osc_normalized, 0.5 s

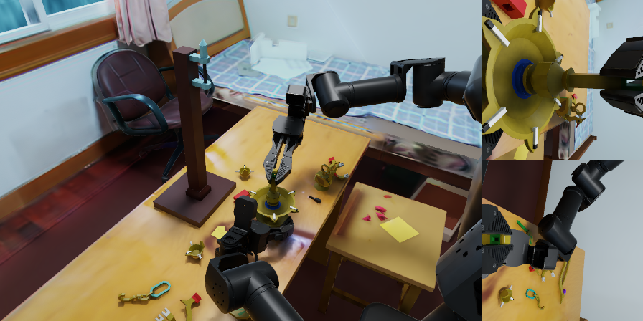R 452 -22 181, -22 88 -42, 97 24 0, 12. L 454 -41 33, 8 -94 -35, -100 -9 2, 91. Camera 149 592 760, 43 -66 -61, -84 -55 0

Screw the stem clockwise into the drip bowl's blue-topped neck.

[0.009, 0.002, -0.003, 0.002, 0.001, -0.560, 0.87, 0.002, 0.001, 0.000, 0.000, 0.000, 0.000, 0.07]
